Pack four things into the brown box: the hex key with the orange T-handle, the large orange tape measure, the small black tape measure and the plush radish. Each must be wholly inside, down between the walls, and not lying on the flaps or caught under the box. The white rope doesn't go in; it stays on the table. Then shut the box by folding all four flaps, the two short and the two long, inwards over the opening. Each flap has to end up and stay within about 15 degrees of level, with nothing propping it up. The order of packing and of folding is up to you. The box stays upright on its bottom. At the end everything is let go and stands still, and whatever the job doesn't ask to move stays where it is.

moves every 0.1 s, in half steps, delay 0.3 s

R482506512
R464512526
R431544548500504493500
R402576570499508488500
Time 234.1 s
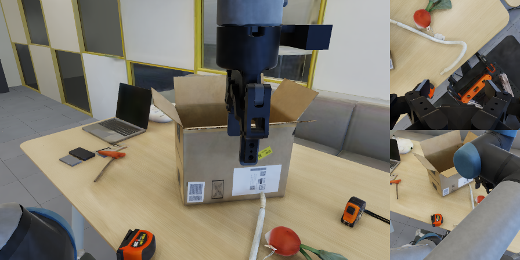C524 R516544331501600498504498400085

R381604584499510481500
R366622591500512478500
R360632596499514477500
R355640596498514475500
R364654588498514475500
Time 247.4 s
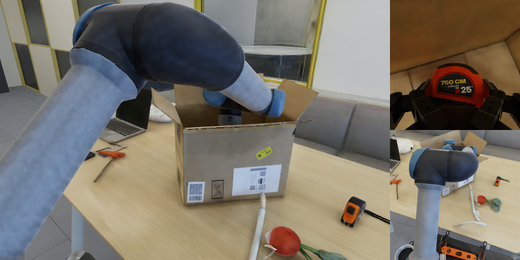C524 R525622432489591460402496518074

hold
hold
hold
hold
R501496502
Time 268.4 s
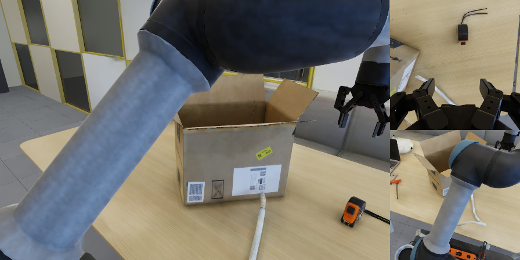C524 R603568396486598487559498419070

R556700523
R543664517
R529632512
R519588507
R511556502
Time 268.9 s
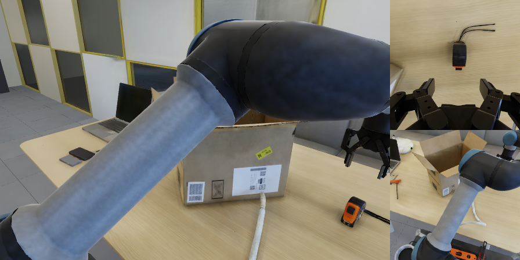C524 R614596398484598487564500423070

R506532501
R503518501
R503512501
R502508499
R502508499
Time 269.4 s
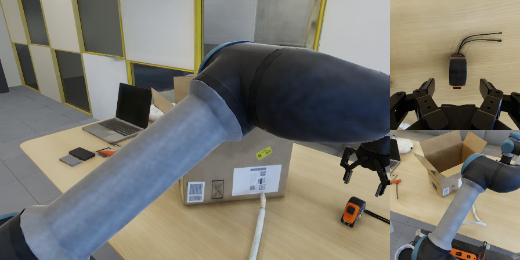C524 R617611400484598487564500423070

R500504500
hold
hold
hold
hold
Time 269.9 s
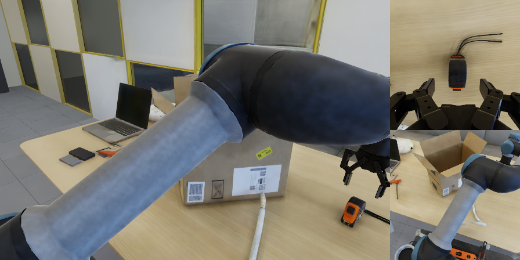C524 R618612400484598487564500423070

R495506496
R493514493500502500500
R490526492500504500500
R490536492502506499500
R490538492
R493540493
R493536493
R494534494
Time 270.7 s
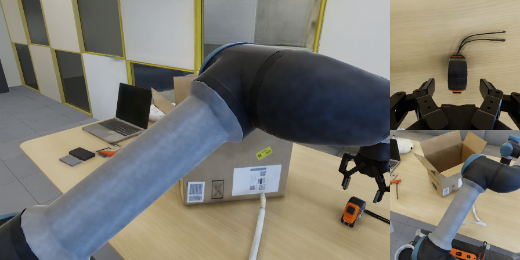C524 R617616399484598487563500423070

R494528494
R495524496
R495516496
R496510498
R497506499500500500460
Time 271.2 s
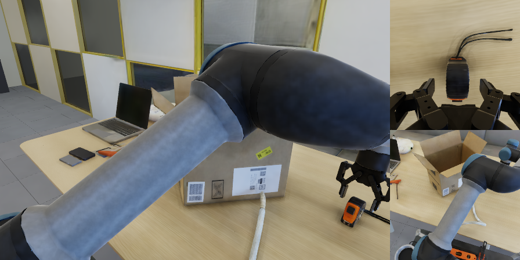C524 R616622398484598487562500422070

R497502499500500500460
R499500498500500500460
hold
R500498500500500500460
R500498500500500500460
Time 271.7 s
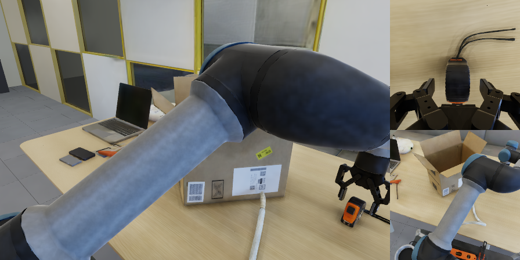C524 R615624398484598488562500422065

R500496500500500500468
R500496500500500500468
R500496500500500500468
hold
hold
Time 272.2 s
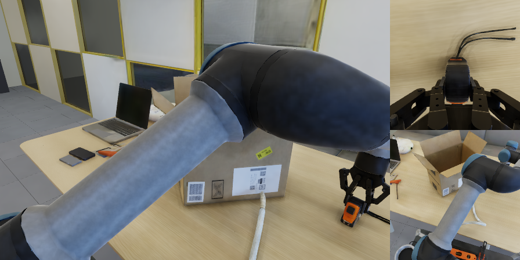C524 R615624397484598487562500422032

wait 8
R503482501
R504466502
R505430504
R507398503
R499354503
R494320502
R478298500501488502490
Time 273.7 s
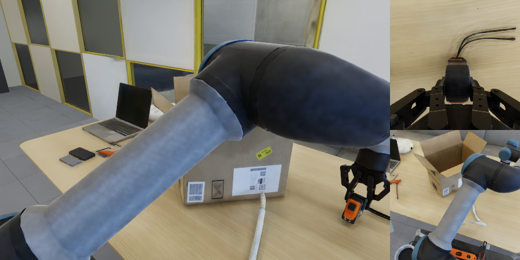C524 R615620398484598487562500422032

R465284497502476503490
R445282493501460504490
R428282490502448506490
R411286485502440506490
R397292479503434508490
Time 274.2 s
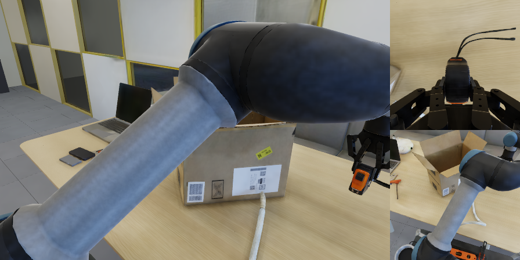C524 R614594398484598487565501424032

R383298479503432508490
R371304480503430508490
R351320486503430508490
R334332493503430508490
R310372511503430508490
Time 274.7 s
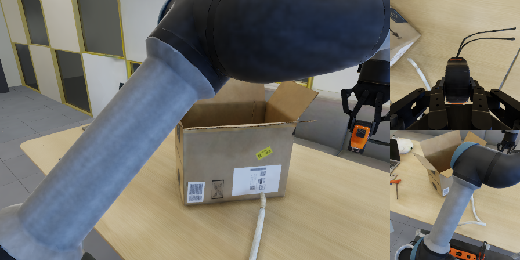C524 R601561395485598484585504447032

R290408527503430508490
R281458547503430508490
R279498561503430508490
R282524577503430508490
R287538588503430508490
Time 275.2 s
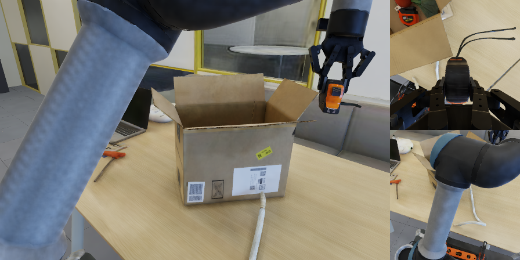C524 R576538396488598481598508481032

R295548600503430508490
R301554608503430508490
R307558618503430508490
R313562627503430508490
R322564626503434508490
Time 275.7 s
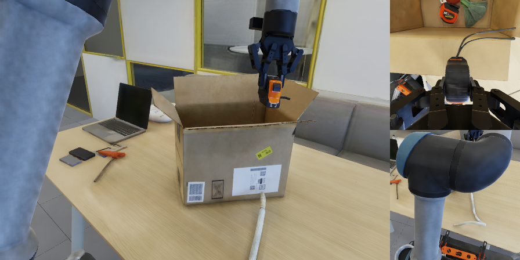C524 R547539406492597479598511514032

R332568623503436508490
R366568599502452506490
R397566576501466504490
R434552549499480503490
R462538530498490501490
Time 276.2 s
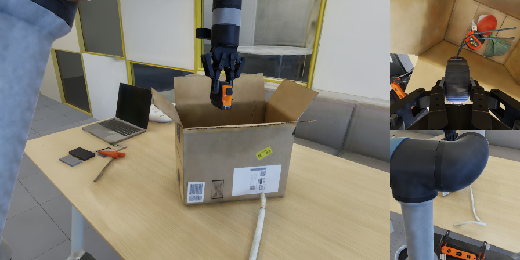C524 R517547426496598479585514550032

R479528516
R489522509
R493518504
R497516502
R498512501
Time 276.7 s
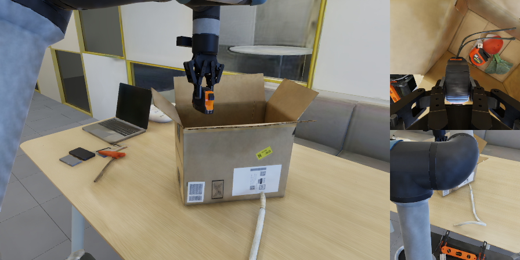C524 R507553433497598479579515559032

R498510501
R500506500
hold
hold
hold
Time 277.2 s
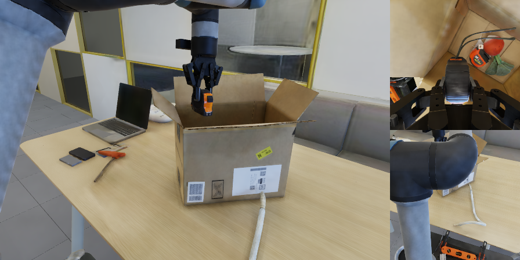C524 R507555434497598479579515559032

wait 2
R499522498
R499546498
R496596498501498502490
R496636498
R497670499502496503490
R497692499
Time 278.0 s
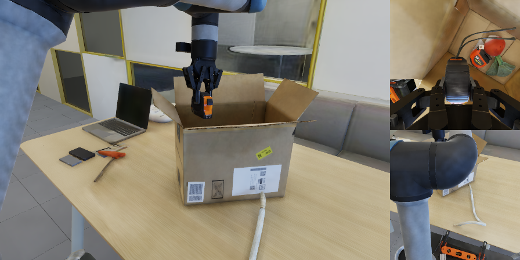C524 R507558433497598478579516559032

R497702499
R499708498
R499698498
R499686498
R499654498
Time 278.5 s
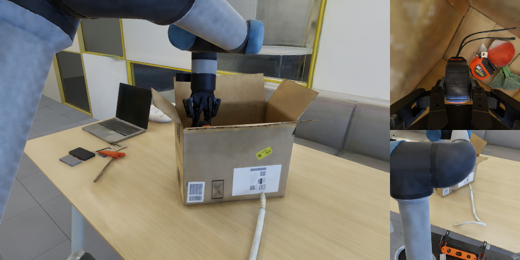C524 R506579433496598479578516561032

R499628498
R500602500
R500588500
R500570500
R500558500
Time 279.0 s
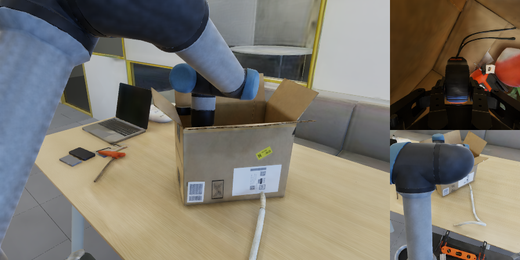C524 R506608433496598479578516561032

R500538500
R500524500
R500514500500500500525
R500508500500500500525
R500504500500500500525
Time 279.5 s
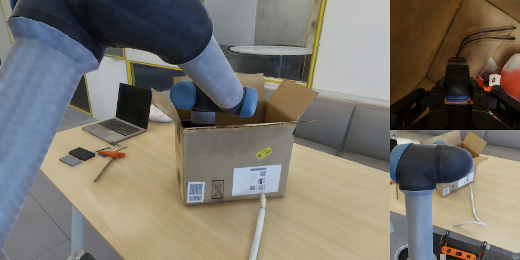C524 R506618433496598479578516561032

R500502500500500500525
R500500500500500500523
R500500500500500500508
hold
hold
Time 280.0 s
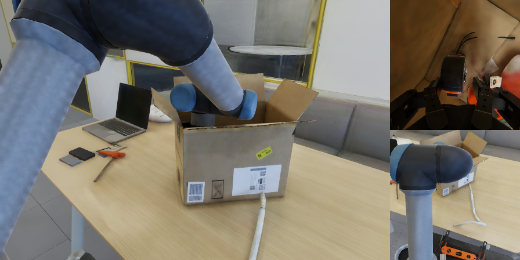C524 R506619433496598479578516561053

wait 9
R500480500
R500462500
R500422500
R501384502
R504340502
R505308504
R508284502
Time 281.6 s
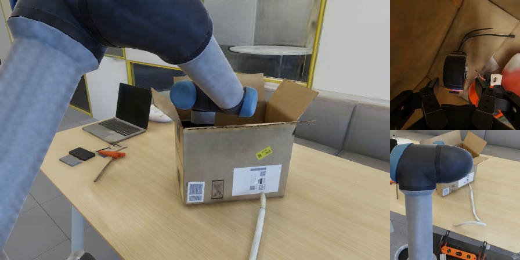C524 R506616433496598478578517561057

R509270499502502499500
R496262505503506498500
R482258512504508495500
R447270533503512493488
R415282549504512492488
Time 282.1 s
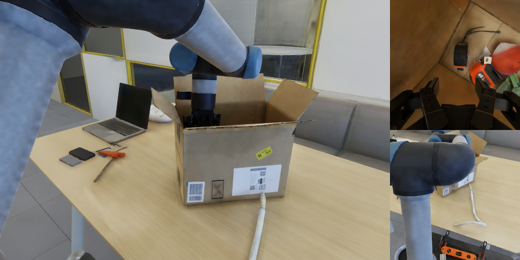C524 R506590433496597478578517561057

R379310571504512492488
R352334584504512492490
R329372597504512492500
R311402606503512493500
R305456611503512493500
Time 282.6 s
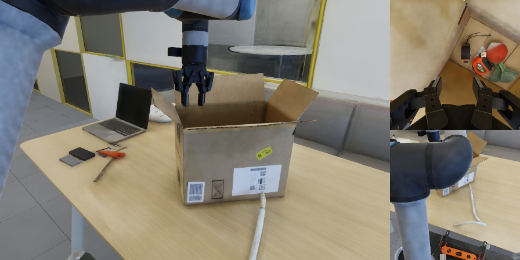C524 R498558439497598479581514556047

R301502613503512493500
R313560605503512493500
R327604598503512493500
R342636591503514493500
R355654585503514493500
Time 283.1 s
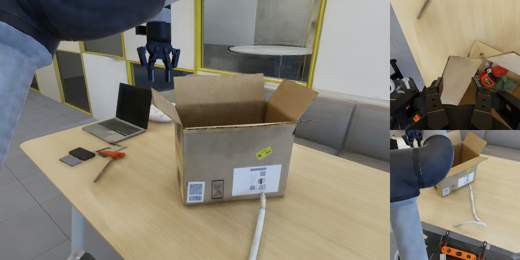C524 R474545453500598481585510552045

R366666580503514493500
R373674577503512493500
R383682573503512493500
R391686570503512493500
R397692566503512493500
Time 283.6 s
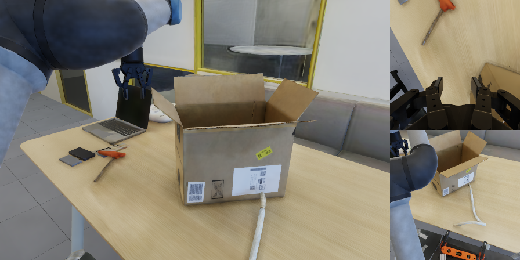C524 R448566468502598481589507545045

R403694564503512493500
R415690556503512493500
R424686548503512493500
R446654534504510495500
R464626522504506495500
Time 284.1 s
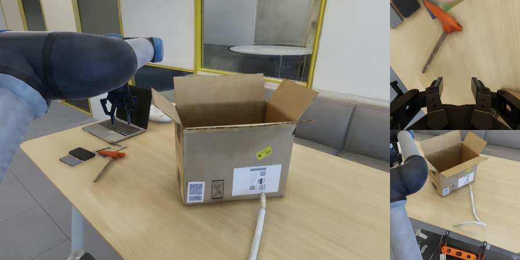C524 R433592477504598482592504540045

R479582512
R489550505
R494528502
R496514501
R497508502
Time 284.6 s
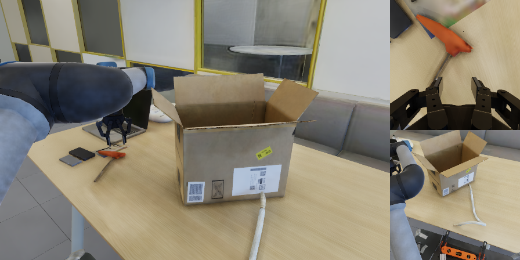C524 R424616483506598483594500535045

R498504501
hold
hold
hold
hold
